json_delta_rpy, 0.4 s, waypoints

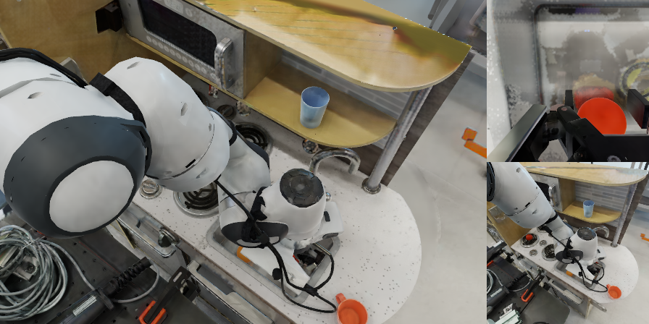R 587 -206 -50, 5 0 -100, -6 100 0, 58. Camera 269 -331 849, 42 34 -84, 64 -77 0

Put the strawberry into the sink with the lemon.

{"arm": {"position": {"x": -13.1, "y": 45.7, "z": 70.3}, "rotation": {"roll": 2.4, "pitch": -2.4, "yaw": 11.0}}}
